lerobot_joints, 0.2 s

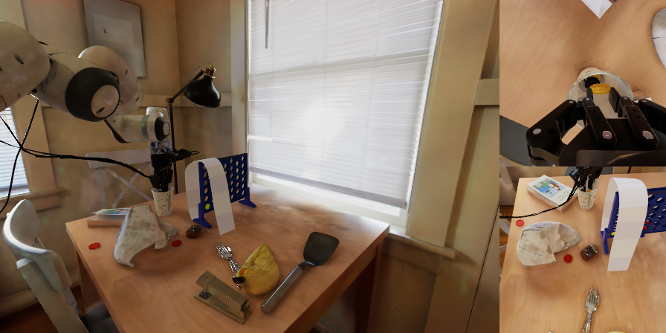R joints 16 55 28 -71 -27 118 -72, 611 430 96, -1 -2 -100, -86 -50 2, 30. Camera 174 -503 434, 70 68 -23, 70 -71 0
{"j1.pos": 16.3, "j2.pos": 55.3, "j3.pos": 28.4, "j4.pos": -70.5, "j5.pos": -27.4, "j6.pos": 118.4, "j7.pos": -72.3, "grip.pos": 34}

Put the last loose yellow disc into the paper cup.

{"j1.pos": 16.4, "j2.pos": 55.6, "j3.pos": 28.3, "j4.pos": -70.9, "j5.pos": -27.5, "j6.pos": 120.2, "j7.pos": -71.7, "grip.pos": 0}
